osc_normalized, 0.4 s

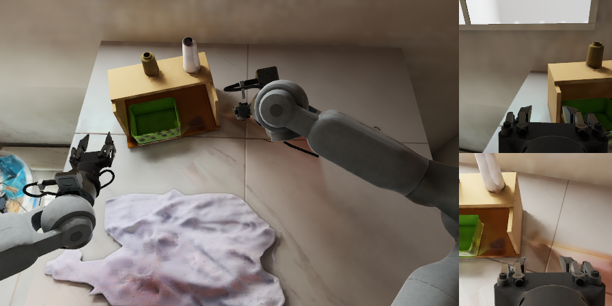R 622 -71 193, 55 18 -82, 30 -96 -1, 55. L 530 319 182, 91 16 -38, 17 -99 -1, 54. Camera 113 -38 922, 45 2 -89, 3 -100 0

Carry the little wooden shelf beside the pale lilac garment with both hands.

[0.391, 0.457, -0.024, -0.034, 0.105, -0.045, -0.02, 0.223, -0.124, -0.043, -0.003, -0.053, 0.140, -0.07]
